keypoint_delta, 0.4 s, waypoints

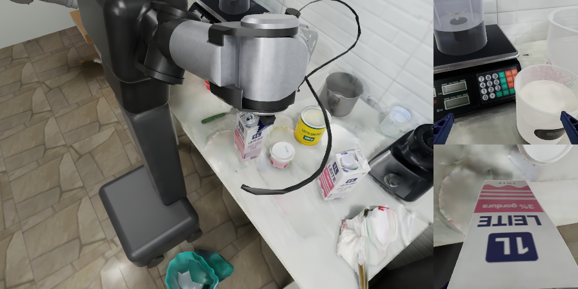R 106 646 525, -11 99 -4, 39 1 -92, 71. L -186 643 1105, 92 25 30, 32 -1 -95, 103. Camera 858, 0 82 57, 100 0 0

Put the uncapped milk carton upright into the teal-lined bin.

R482509349514500460486499536
